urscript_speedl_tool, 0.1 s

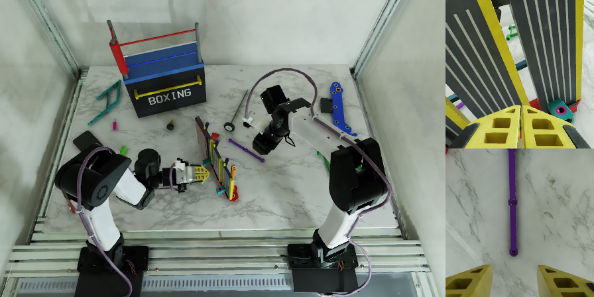R 135 849 508, -22 96 18, 59 -1 81, 33. L -47 854 400, 98 15 15, 10 28 -95, 0. Camera 946, 0 87 50, 100 -1 0

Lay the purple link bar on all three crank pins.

speedl(in_tool([0.002, 0.001, -0.003, -0.02, 0.03, -0.02]), a=5) # right
rq_move(168) # right
speedl(in_tool([0.000, 0.000, 0.000, 0.00, 0.00, 0.00]), a=5) # left
rq_move(255) # left
